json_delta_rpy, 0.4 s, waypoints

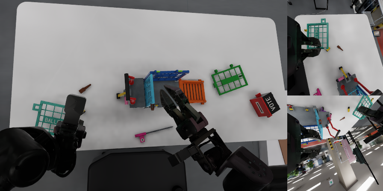R 419 10 219, 84 50 -22, 37 -23 90, 27. L 332 304 78, 32 3 -95, -22 -97 -11, 4. Camera 300 194 843, 15 -18 -97, -3 -98 18

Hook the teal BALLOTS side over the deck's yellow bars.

{"right": {"position": {"x": -28.7, "y": 25.6, "z": 28.0}, "rotation": {"roll": 16.9, "pitch": 16.2, "yaw": 12.5}, "grip": 0.29}, "left": {"position": {"x": -5.4, "y": -64.6, "z": 28.3}, "rotation": {"roll": 4.5, "pitch": -22.4, "yaw": -10.0}, "grip": 0.00}}
